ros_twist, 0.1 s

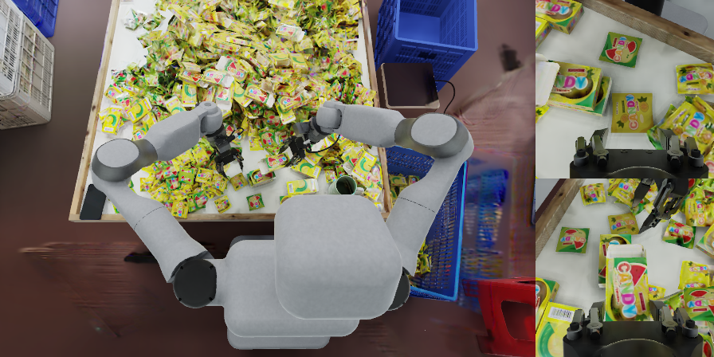R 439 -8 76, -17 49 -86, 94 33 0, 55. L 403 179 21, -36 -21 -91, -50 87 0, 64. Camera 5 52 1214, 30 0 -95, -1 -100 0

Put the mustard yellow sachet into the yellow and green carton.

right_twist: {linear: {x: 0.000, y: 0.000, z: 0.000}, angular: {x: 0.00, y: 0.00, z: 0.00}}
right_gripper: {position: 0.015}
left_twist: {linear: {x: -0.008, y: 0.000, z: -0.019}, angular: {x: 0.00, y: 0.00, z: 0.00}}
left_gripper: {position: 0.063}
